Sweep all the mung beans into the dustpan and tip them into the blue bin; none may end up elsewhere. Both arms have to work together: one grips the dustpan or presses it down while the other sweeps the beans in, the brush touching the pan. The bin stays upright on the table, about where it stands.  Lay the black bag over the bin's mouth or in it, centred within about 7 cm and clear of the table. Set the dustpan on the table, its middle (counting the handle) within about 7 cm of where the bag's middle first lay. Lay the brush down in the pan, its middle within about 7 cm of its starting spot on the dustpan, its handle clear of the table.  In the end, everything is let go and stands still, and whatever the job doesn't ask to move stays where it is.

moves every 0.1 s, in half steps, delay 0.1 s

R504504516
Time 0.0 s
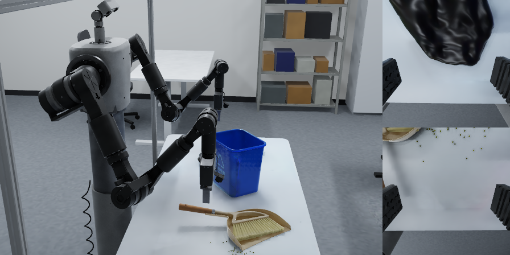C520 R515681587499600501488500401080e457670581 L537685806498600502491501400080e478670783

R503512528500498500500
R512524563500496496500
R519534593497496494500
R519538611500494496500
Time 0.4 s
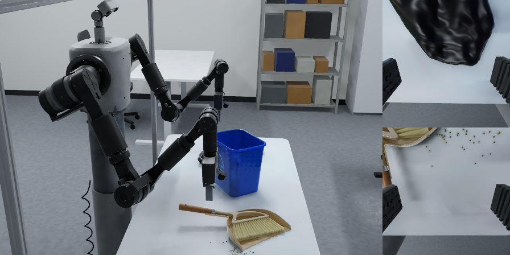C520 R519684596502600500489500401080e457672587 L536685806498600502491501400080e478670783

R520538617500494496500e496512561
R522538616500494496500e496508557
R522540616499492494500
R519538613499494494500
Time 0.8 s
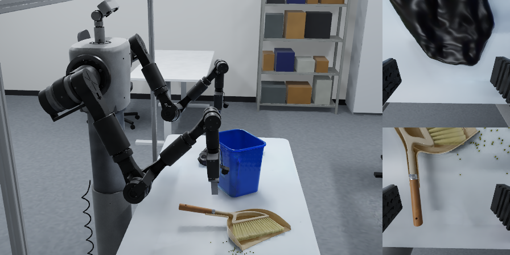C520 R524690618507600500491500400080e457674599 L536685806498600502491501400080e478670783

R517538607500494496500
R510528575
R503518548498496500500
R500510520
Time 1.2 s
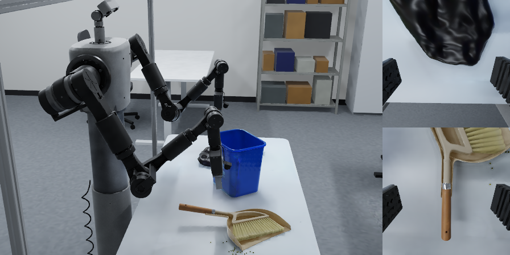C520 R529696640512599500495501400080e456675613 L536685806498600502491501400080e478670783

R496506500
R495504494
R495504494
R495506494
R495506494
R498502496
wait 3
R486516499501500508500
R474532499501500514500
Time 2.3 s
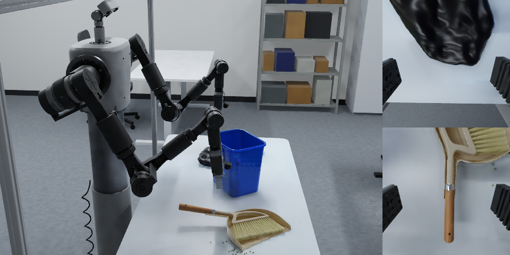C520 R528698642511599499495500400080e455675614 L536685806498600502491501400080e478670783

R449564497503500526482
R427588495502500538482
R425594496502500540480
R431592497502498536484
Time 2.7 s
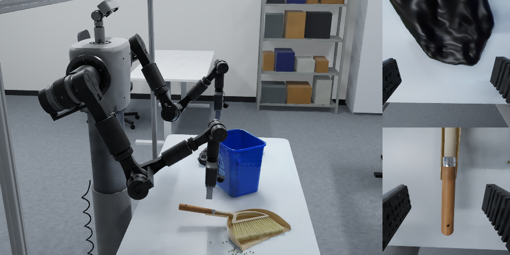C520 R517712641490599500496500400060e452677615 L536685806498600502491501400080e478670783

R450580499500500522487
R468566499501500510491
R480544500500500504494
R488528499
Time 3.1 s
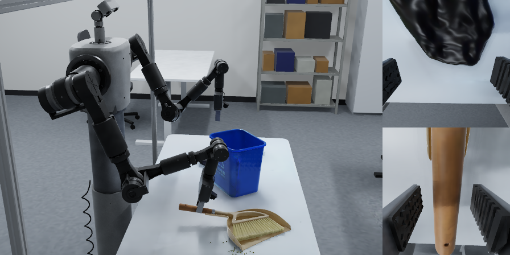C520 R509726641476597501497500400043e447680615 L536685806498600502491501400080e478670783

R496512500500500500460
R498504500500500502460
R500500500500500500476
R500500500500500500476
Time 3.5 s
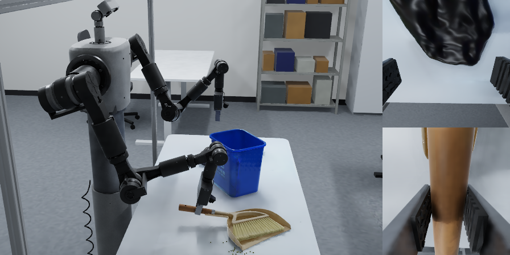C520 R507730641475597501497500400025e446681615 L536685806498600502491501400080e478670783

R500500500500500500476
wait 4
R499500508
R500500518500502500490
R500500538500508500490
R498498559500510500490 Le500508522
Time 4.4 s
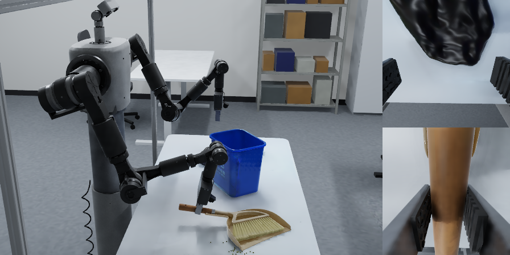C520 R507730643475597501494500400025e446681617 L536685806498600502491501400080e478670783

R497498571502508500490 Le501508526
R499498570502508500490 L501500506
R499498570500510500490
R499498568500514500490
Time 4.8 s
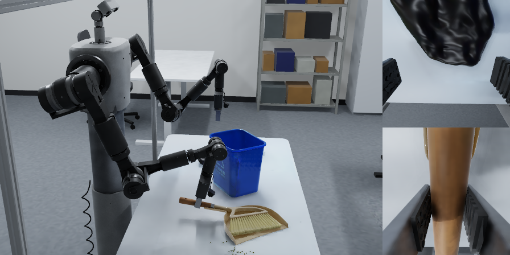C520 R507730656476597503486500401025e446679625 L537685806498600502491502400080e478670785

R498498562502522502490e501492528
R496498555502528502490e498496520 Le499508526
R497498547500532500490 L506494483500502498500e502504518
R497498549500536500490 L513488475500504496500
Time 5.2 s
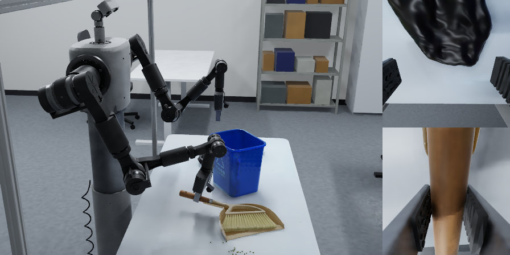C520 R507730667476597507471500404025e446678631 L537685805498600501491501400080e478671787

R495500547502536500490 L529476433497506492500
R497500549502536500490e487502513 L544466403497510488500
R496498543502530500490e494502501 L551460386495512486500e521474468
R497496528500524500490 L552458382495512486500e524472475
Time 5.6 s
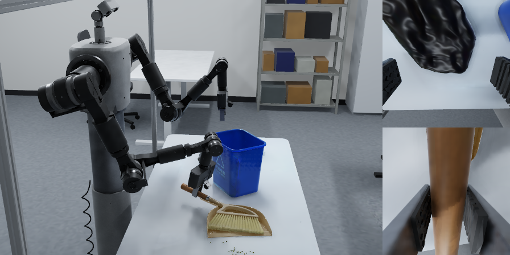C520 R506729678479597515443501418025e442678638 L544680792505600500486501401080e480668781

R498472518500516500490 L547458385497514486500
R499446510e517494488 L541460385495512488500
R500424498e529492473 L520472377495514488500e508484475
R504410483 L501480371495516488500e498496484
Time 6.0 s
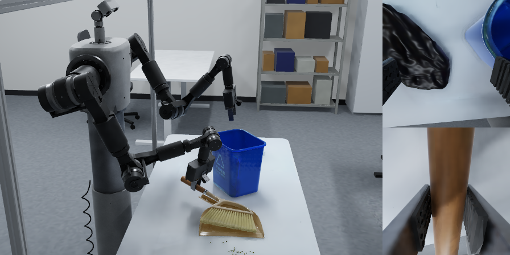C520 R505722682479596518436501423025e443677638 L554672767515599497477500403080e483662773

R499422452510498495490 L485490373497518488500
R494440422518496494490 L477494370495520488500
R487464391521496494490e488532405 L472498366493520491500e488504483
R484470377523494492490e481534393 L472498366495518490500e502502500
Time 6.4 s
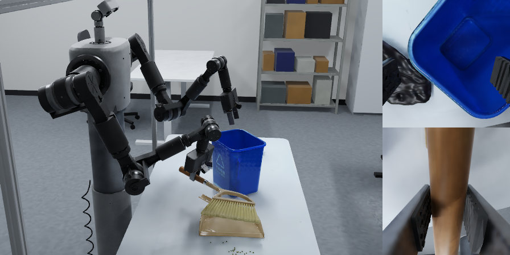C520 R504706671482595526439510421025e445679629 L552668740524597490465499406080e481662767

R484478363521494492490 L467498375495522488500
R482476367523496494490 L461498375490526485500
R482476367523496494490 L449500376484534482500e485524516
R483476369523496494490 L438502380480542478500e483536532
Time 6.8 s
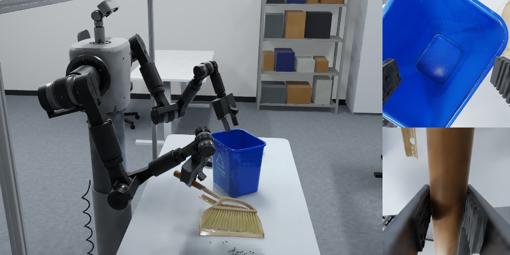C520 R500700648484590541445526421025e441684612 L548667717531593482452499412080e480663766

R483476369521496494490 L432504388477544474500
R483476369523496494490 L428506387475544476500
R484484367522498496490 L429522395478538480500e481538548
R488492366520500498490 L430534401480532480500e486536556
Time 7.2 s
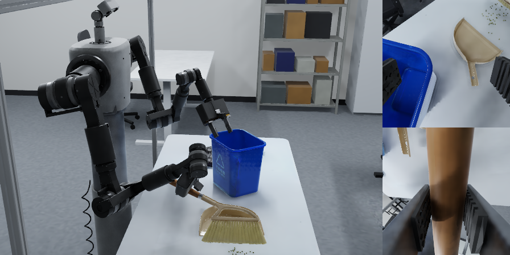C520 R496694619486580558451545425025e438685593 L535664687539578452424498435080e473671771

R490496366520500500490 L438572426488516485500
R491500368518502500490 L442602442491500495500
R492500366518502500490 L440622446492494499500
R492500366518502500490e486464397 L438628448492490501500
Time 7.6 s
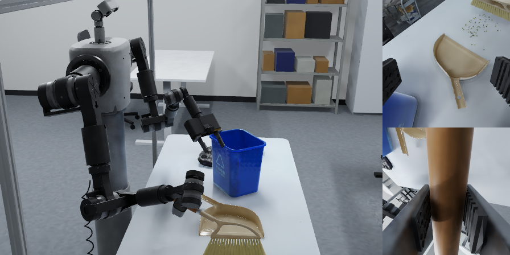C520 R494694592486571569452557433025e436681575 L526676671545566440419502441080e464680777

R491500370518502500490e486456399 L441626450494490501500
R489500372516502500490 L441622450494492501500e390534485
R494498406512502499490 L452592465494494503500e406524481
R496498440506502499490 L459566476497494506500
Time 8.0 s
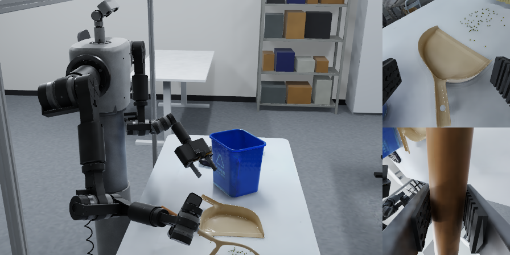C520 R492694567486561578452565441025e434674557 L518699662552562441424503435080e446687777

R499498472 L477534488499498506500
R501498490 L485514495
R500500498 L490508499
L490508499
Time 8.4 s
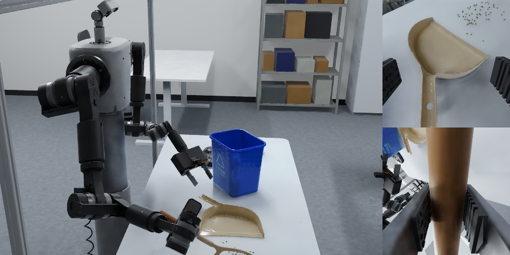C520 R492694561487559580452566443025e434670553 L515705660553562442425502434080e440688776

L490508499
L492504499
L496502498
hold
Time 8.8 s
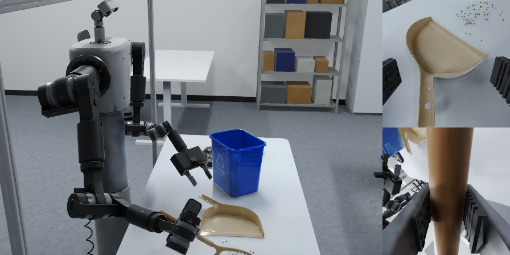C520 R492694561487559580452566443025e434670553 L514705659552562441425500434080e440688776

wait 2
L503514506502498502500
L505528514505494506500
L513560527511490513495
L518586538518488516495
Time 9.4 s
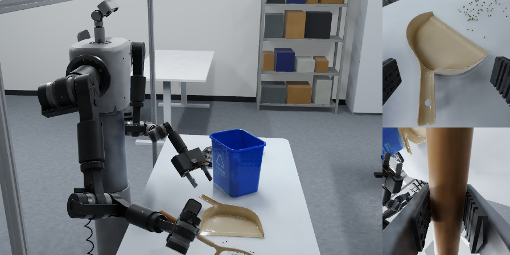C520 R492694561487559580452566443025e434670553 L515707660552564443426500433080e440689776

L518588536518488514495e497496488
L515582527513490513495e499496488
L508568515507494509495
L505554506502498504495
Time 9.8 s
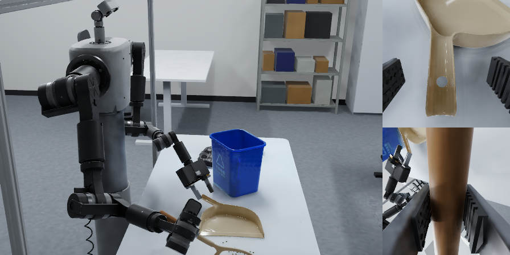C520 R492694561487559580452566443025e434670553 L518728668548576456432500427073e439688774

L502536502502500500495
L500522504502500500495
L500510502500500500495
L500504500500500500495
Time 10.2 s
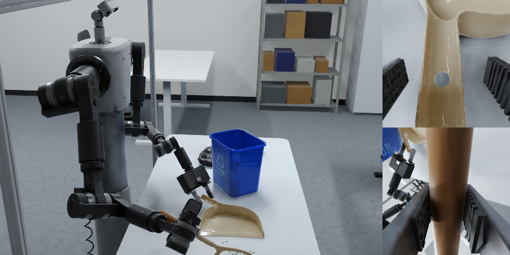C520 R492694561487559580452566443024e434670553 L518734668547577456432500426067e439688774

L500500500500500500495
L500500500500500500495
L500500500500500500495
L500500500500500500495
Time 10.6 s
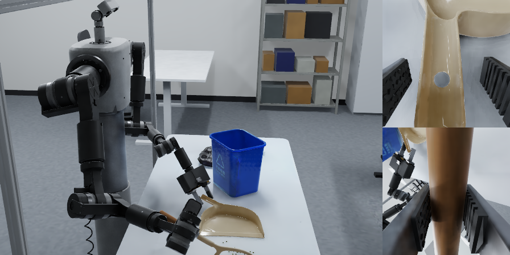C520 R492694561487559580452566443024e434670553 L518734668547577456432500426061e439688774

L500500500500500500495
L500500500500500500495
L500500500500500500495
L500500500500500500495
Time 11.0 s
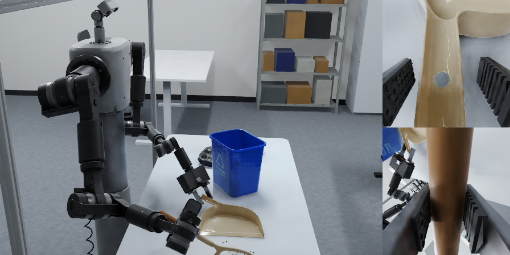C520 R492694561487559580452566443024e434670553 L518734668547577456432500426055e439688774

L500500500500500500495
L500500500500500500495
L500500500500500500495
L500500500500500500495
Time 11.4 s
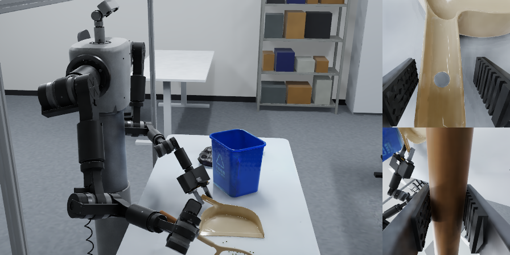C520 R492694561487559580452566443024e434670553 L518734668547577456432500426049e439688774

L500500500500500500495
L500500500500500500495
L500500500500500500495
L500500500500500500495
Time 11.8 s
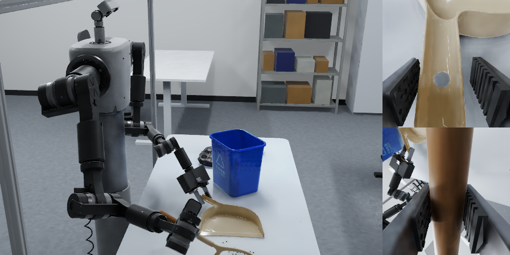C520 R492694561487559580452566443024e434670553 L518734668547577456432500426043e439688774

L500500500500500500495
L500500500500500500495
L500500500500500500495
L500500500500500500495
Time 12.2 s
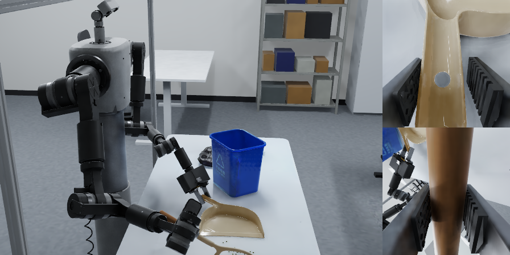C520 R492694561487559580452566443024e434670553 L518734668547577456432500426036e439688774

L500500500500500500495
L500500500500500500495
L500500500500500500495
L500500500500500500495
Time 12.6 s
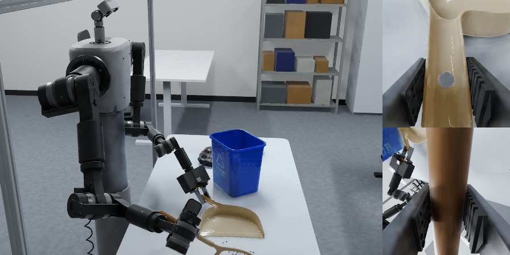C520 R492694561487559580452566443024e434670553 L518734668547577456432500426030e439688774

L500500500500500500495
L500500500500500500495
L500500500500500500495
L500500500500500500508
